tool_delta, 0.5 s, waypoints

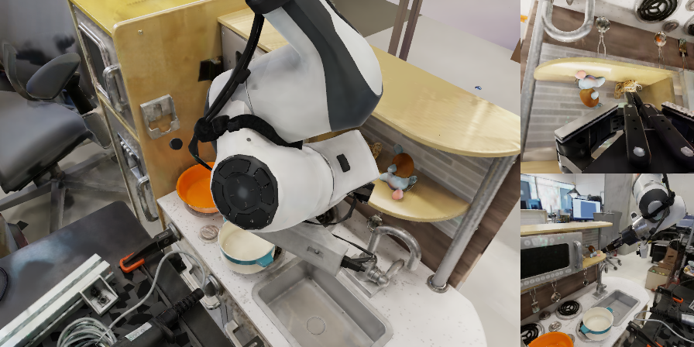R 139 465 486, 45 58 68, -84 1 55, 4. Camera 777, 0 69 72, 100 0 0

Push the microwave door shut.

R515583486501513502496
